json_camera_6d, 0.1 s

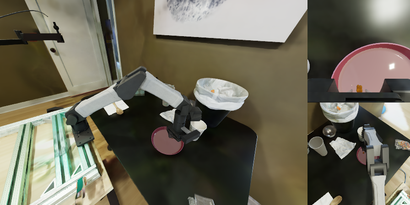R 107 199 606, -2 89 46, -87 21 -44, 27. Camera 514, 6 -82 -56
{"arm": {"position": [0.107, 0.199, 0.606], "rotation": [0.488, 0.410, -0.771, -0.873, 0.212, -0.439], "gripper": 0.027}}

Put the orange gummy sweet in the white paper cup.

{"arm": {"position": [0.104, 0.199, 0.606], "rotation": [0.490, 0.404, -0.773, -0.872, 0.209, -0.443], "gripper": 0.003}}
